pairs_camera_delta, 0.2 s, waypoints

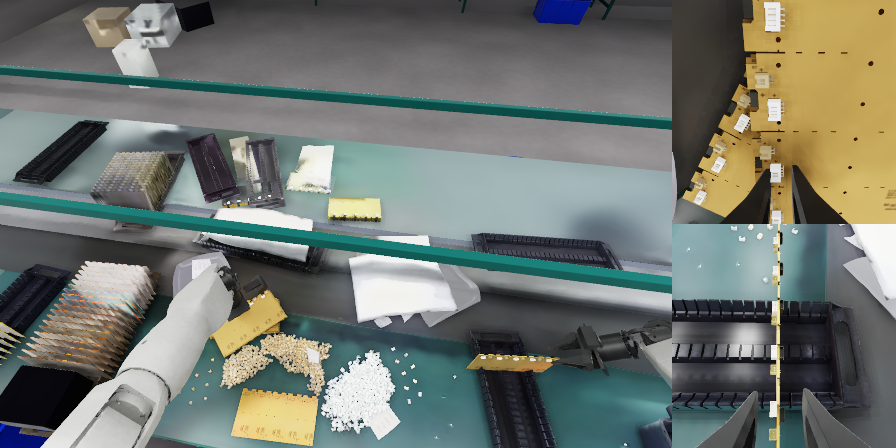R 538 324 816, -76 38 53, 5 -77 63, 28. L -294 263 997, -3 58 82, 58 67 -45, 13. Base. Camera 965, 0 -66 -76

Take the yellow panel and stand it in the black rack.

R: position x=-2 y=-14 z=-19 rotation rx=-0.3 ry=+0.4 rz=-0.5 grip=+1 | L: position x=+1 y=+1 z=+1 rotation rx=+0.0 ry=-0.1 rz=+0.0 grip=-13
